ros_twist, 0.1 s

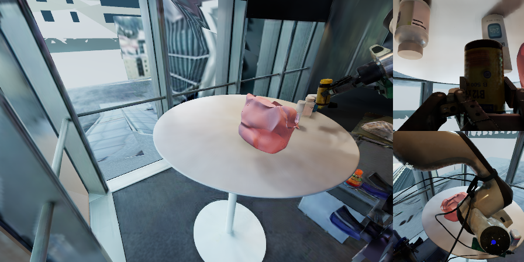R 558 -248 158, 70 35 -62, -43 90 3, 47. Camera 270 570 382, 74 -44 -51, -52 -85 -4

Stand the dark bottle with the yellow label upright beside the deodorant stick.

twist: {linear: {x: 0.047, y: -0.004, z: -0.162}, angular: {x: 0.10, y: -0.18, z: -0.35}}
gripper: {position: 0.007}
